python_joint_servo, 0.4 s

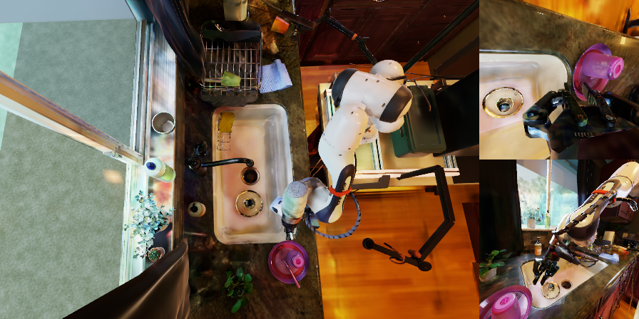R joints 13 27 41 -128 22 170 20, 356 531 69, -4 51 -86, -6 86 51, 35. Camera 569 446 1233, 0 -22 -98, -100 0 0
arm.servo_j([0.224, 0.479, 0.717, -2.227, 0.383, 2.966, 0.357])
arm.gripper.move(0.035)

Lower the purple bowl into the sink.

arm.servo_j([0.242, 0.468, 0.705, -2.221, 0.386, 2.962, 0.361])
arm.gripper.move(0.034)
